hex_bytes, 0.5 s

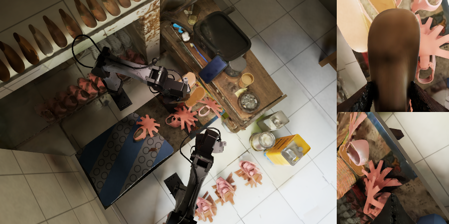R 168 1150 138, 12 88 46, -3 47 -88, 0. L 25 1108 339, 26 97 4, 27 -3 -96, 43. Camera 1311, 0 97 23, 100 0 0

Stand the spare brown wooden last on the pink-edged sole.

800800800800800800FFFAFE8AC9028CC8104EBFFF
